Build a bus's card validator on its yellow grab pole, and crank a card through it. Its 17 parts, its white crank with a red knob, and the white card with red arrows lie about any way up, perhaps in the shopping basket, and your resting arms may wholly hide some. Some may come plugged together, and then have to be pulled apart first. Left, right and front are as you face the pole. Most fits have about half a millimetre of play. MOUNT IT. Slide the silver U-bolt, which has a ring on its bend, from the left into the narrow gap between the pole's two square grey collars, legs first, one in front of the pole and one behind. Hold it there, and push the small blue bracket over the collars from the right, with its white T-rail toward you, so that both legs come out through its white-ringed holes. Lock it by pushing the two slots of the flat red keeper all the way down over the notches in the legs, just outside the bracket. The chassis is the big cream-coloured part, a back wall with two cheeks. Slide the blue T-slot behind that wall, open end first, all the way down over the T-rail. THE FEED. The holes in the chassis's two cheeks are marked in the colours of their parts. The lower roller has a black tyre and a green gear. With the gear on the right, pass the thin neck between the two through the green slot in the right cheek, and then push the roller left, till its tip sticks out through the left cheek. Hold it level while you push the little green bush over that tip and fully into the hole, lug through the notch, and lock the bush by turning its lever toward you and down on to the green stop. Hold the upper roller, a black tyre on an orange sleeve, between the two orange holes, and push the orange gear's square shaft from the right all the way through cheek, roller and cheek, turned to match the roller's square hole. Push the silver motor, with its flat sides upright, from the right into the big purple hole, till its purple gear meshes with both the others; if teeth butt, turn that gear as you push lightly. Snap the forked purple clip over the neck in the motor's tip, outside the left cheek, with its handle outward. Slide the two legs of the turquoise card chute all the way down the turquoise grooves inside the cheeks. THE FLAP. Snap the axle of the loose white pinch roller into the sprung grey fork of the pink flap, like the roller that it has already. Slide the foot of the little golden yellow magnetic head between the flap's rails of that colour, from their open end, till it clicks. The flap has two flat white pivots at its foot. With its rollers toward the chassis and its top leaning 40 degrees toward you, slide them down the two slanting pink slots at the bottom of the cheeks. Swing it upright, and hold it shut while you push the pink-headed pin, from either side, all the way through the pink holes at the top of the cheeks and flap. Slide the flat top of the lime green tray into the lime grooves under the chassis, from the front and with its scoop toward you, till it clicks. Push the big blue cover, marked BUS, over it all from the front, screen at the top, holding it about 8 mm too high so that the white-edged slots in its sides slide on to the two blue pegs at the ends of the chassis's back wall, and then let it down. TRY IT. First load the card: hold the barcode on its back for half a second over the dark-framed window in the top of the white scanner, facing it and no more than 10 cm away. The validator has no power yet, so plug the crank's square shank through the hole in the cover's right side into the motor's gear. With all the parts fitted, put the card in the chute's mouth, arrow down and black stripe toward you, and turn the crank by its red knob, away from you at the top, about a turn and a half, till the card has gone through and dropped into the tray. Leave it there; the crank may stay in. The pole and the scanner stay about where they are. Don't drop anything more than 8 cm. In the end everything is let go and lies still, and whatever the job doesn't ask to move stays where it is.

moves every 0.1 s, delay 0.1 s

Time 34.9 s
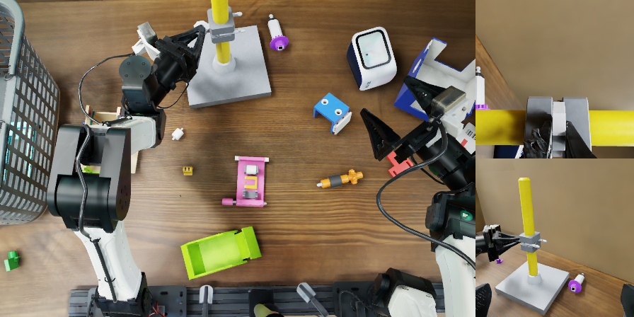C573 R557648323440501580580500560094 L479681376556501583501400501008

L504501501
L504501501
L504501501
L504501501
L504501501
L504501501
L504501501
L504501501
L504501501
L504501501
L504501501
R501511507493503497500 L504501501
R502522515487506494500 L504501501
R504524519486507489500 L504501501
R504515520490507483500 L504501501
R504514518491505481483 L504501501
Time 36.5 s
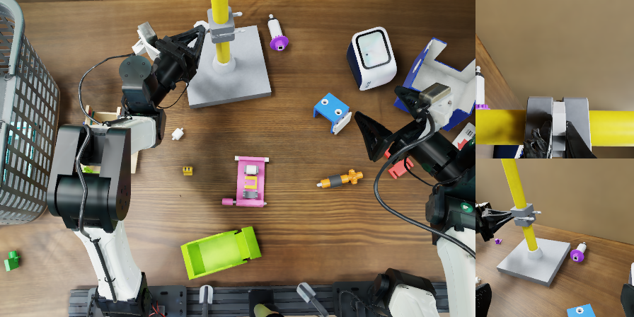C573 R558661326445524580584512554094 L479681376556501583501400501008

R504515517491503479483 L504501501
R504517515491501479492 L504501501
R504516513491499479500 L504501501
R504516512490497479500 L504501501
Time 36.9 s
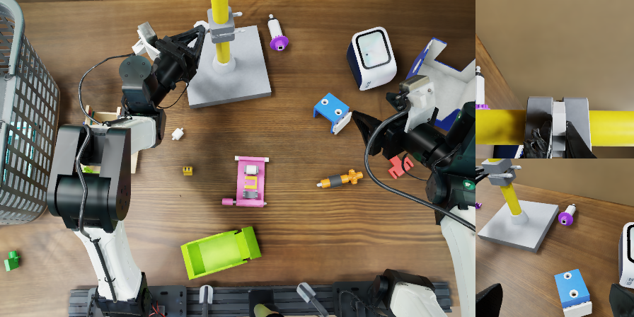C573 R559673329453548574586508550078 L479681376556501583501400501008

R504516512490495479500 L504501501
R504516513490494480500 L504501501
R503517513490492480500 L504501501
R503518515490491481500 L504501501
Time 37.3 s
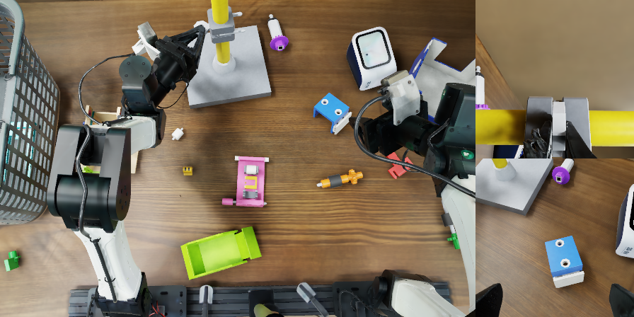C573 R560683330460569560585504552078 L479681376556501583501400501008

R503519516489490482500 L504501501
R503521516489489482500 L504501501
R502523516489487483500 L504501501
R501524514490487485500 L504501501
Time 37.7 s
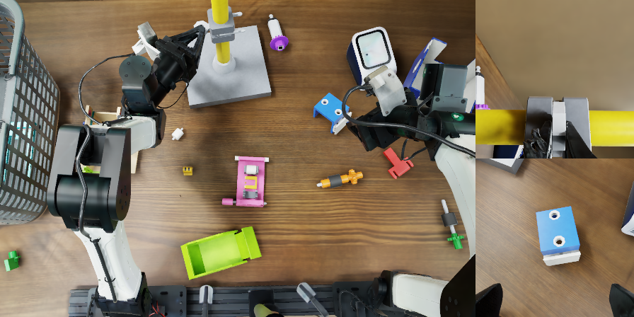C573 R561694333467585542581502559078 L479681376556501583501400501008

R500522513492488487500 L504501501
R498517511494489489500 L504501501
R497509510497491492500 L504501501
R496506509499493494500 L504501501
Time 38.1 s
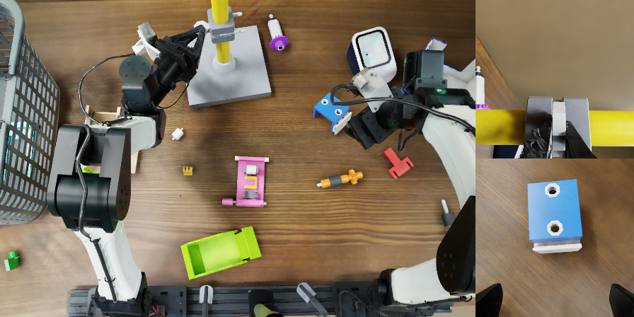C573 R562703334473592529575501566078 L479681376556501583501400501008

R496504509500494495500 L504501501
R495505508500494496500 L504501501
R494504509501495497500 L504501501
R494503509501495498500 L504501501
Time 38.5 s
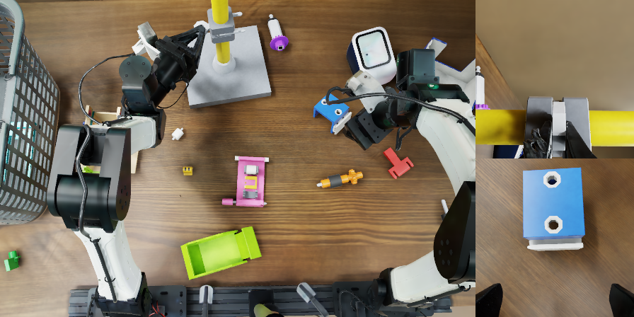C573 R562707334476594525574501568078 L479681376556501583501400501008

R493502509501495498500 L504501501
R493503509501495498500 L504501501
R493501510502496498500 L504501501
R494498510502496498500 L504501501
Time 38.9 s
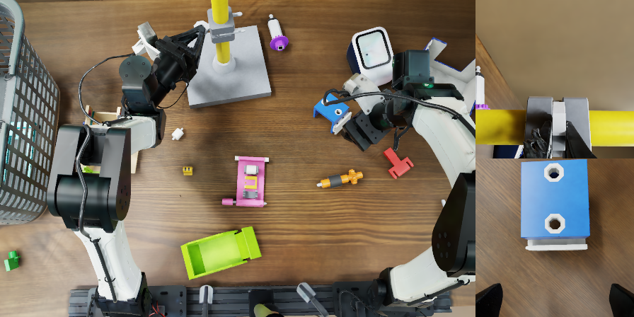C573 R562710334476594523573501569078 L479681376556501583501400501008

R494496509502496499500 L504501501
R494495509503497499500 L504501501
R494494508503497499500 L504501501
R494494508503497499500 L504501501
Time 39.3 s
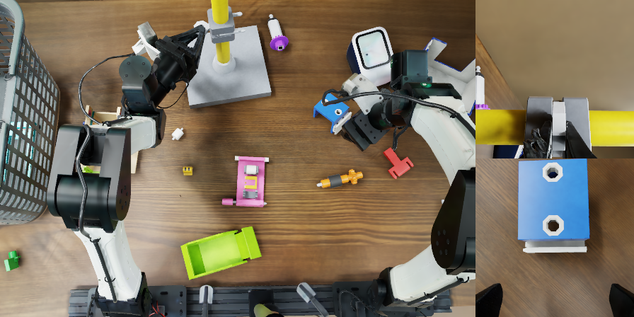C573 R562710335477594523572501569078 L479681376556501583501400501008

R494494507502497499500 L504501501
R495494507502497500500 L504501501
R497496505 L504501501
L504501501
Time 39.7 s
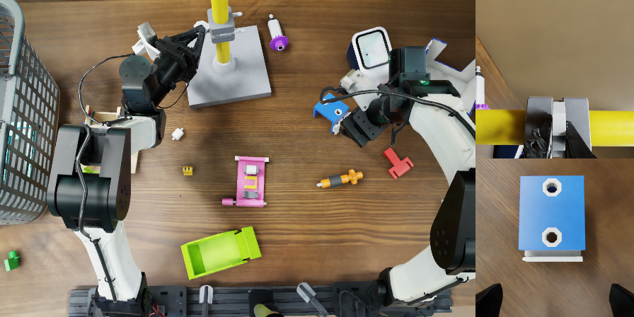C573 R561708337477594525571498571078 L479681376556501583501400501008

R499501499 L504501501
L504501501
L504501501
L504501501
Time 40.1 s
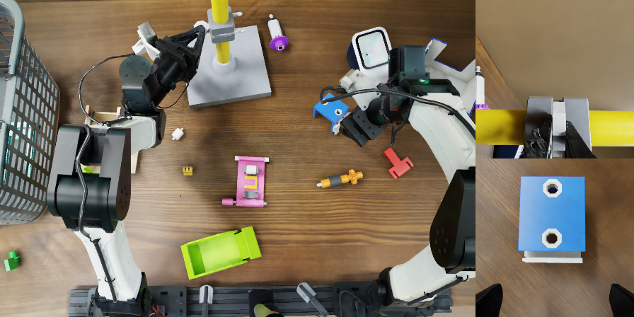C573 R561709337477594524570499571078 L479681376556501583501400501008

L504501501
R498506500 L504501501
R498511501 L504501501
R497517501499501500500 L504501501
R497520498 L504501501
R497522496497502501500 L504501501
R497522494497502501500 L504501501
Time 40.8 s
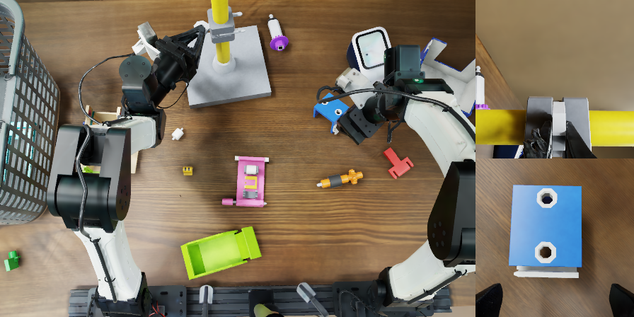C573 R560712340477594526569497572078 L479681376556501583501400501008

R497522493497502501500 L504501501
R497520492497502500500 L504501501
R497518492496502500500 L504501501
R498517492496503500500 L504501501
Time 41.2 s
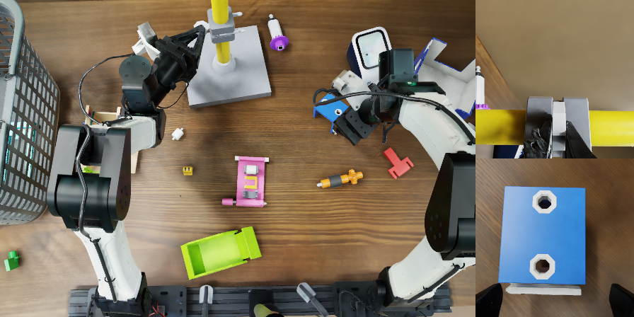C573 R559716340476594526569498572078 L479681376556501583501400501008

R499517493497503500500 L504501501
R499517494497503500500 L504501501
R500516492497503500500 L504501501
R500513491497502500500 L504501501
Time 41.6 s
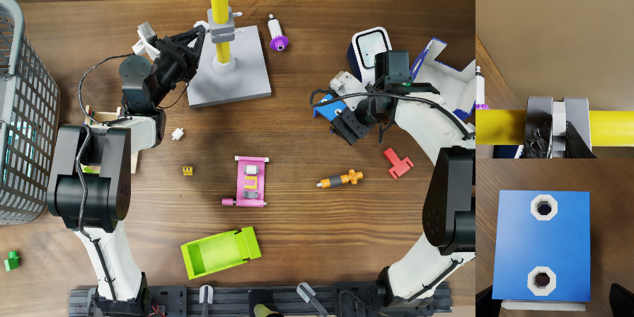C573 R558719341476594526570498572078 L479681376556501583501400501008

R501510490497502500500 L504501501
R501509491497502500500 L504501501
R501509491497502500500 L504501501
R501509491497502500500 L504501501
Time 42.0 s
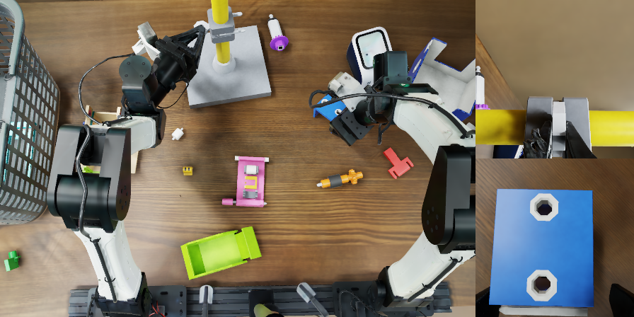C573 R558720341476594526570498572078 L479681376556501583501400501008

R501507493498502500500 L504501501
R501504496 L504501501
R501502498 L504501501
L504501501
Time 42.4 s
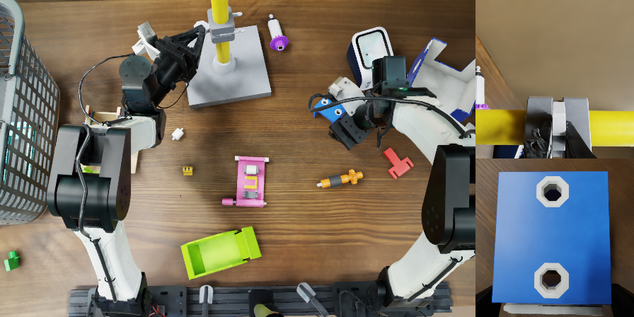C573 R558721339476594524571500571078 L479681376556501583501400501008

L504501501
L504501501
L504501501
L504501501
R500499500500500500460 L504501501
R500499500500500500460 L504501501
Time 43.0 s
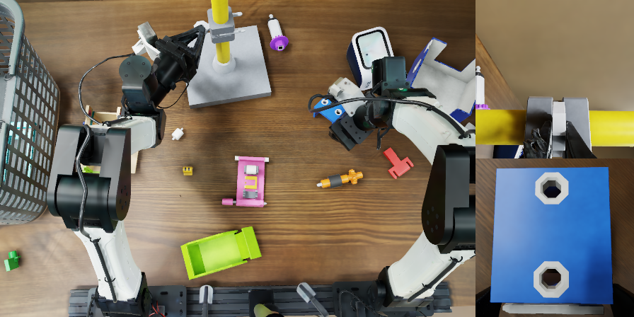C573 R558722339477594524571500570058 L479681376556501583501400501008

R500499500500500500460 L504501501
R500499500500500500460 L504501501
R500499500500500500460 L504501501
R500499500500500500460 L504501501
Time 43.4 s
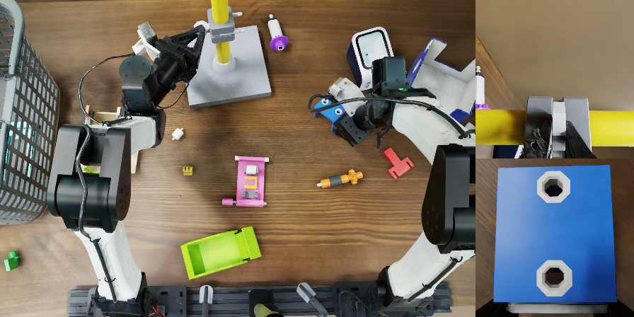C573 R558722339477594524571500570051 L479681376556501583501400501008

L504501501
L504501501
L504501501
L504501501
L504501501
L504501501
L504501501
L504501501
L504501501
L504501501
L504500501
L504501501
L504501501
R500492501 L504501501
R500484501 L504501501
R495476513503505504490 L504501501
R490468527508509509490 L504501501
